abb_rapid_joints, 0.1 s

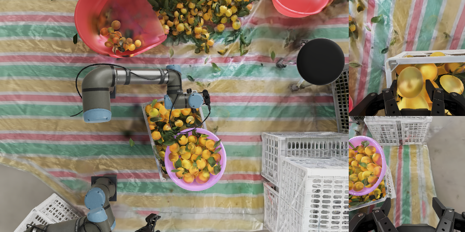R joints -73 -55 -110 -79 82 15, 377 -393 619, 46 -3 -89, -1 -100 3, 88. L joints -87 -105 -104 -63 91 -11, 552 229 313, -1 1 -100, 24 -97 -1, 63. Camera 452 194 1990, 0 -3 -100, 100 0 0
T_ROB_R: MoveAbsJ [-72.9,-55.3,-110.1,-79.4,81.9,15.2], vmax, fine, tool0;
T_ROB_R: g_MoveTo 87.6;
T_ROB_L: MoveAbsJ [-86.7,-105.1,-104.2,-62.6,90.8,-10.8], vmax, fine, tool0;
T_ROB_L: g_MoveTo 63.4;

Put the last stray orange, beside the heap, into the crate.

T_ROB_L: g_MoveTo 63.5;
